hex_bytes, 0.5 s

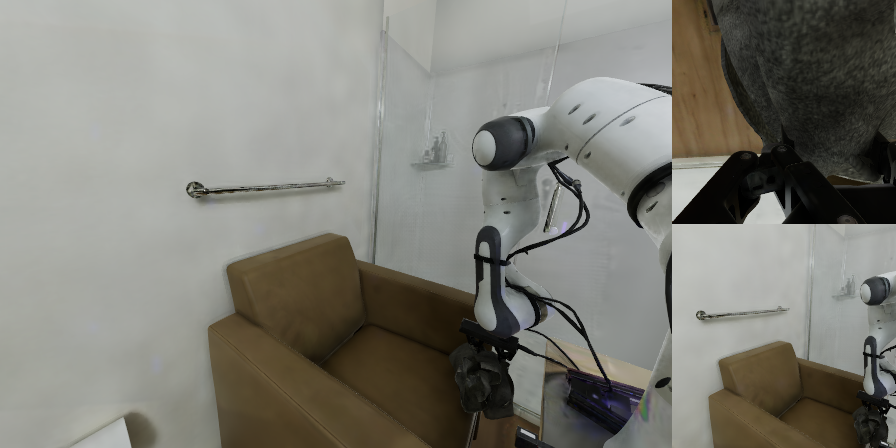R 498 566 646, 17 98 10, -72 5 69, 51. Camera 399, 0 21 98, 100 -2 0

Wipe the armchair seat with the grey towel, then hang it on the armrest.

800800800800800800D4D
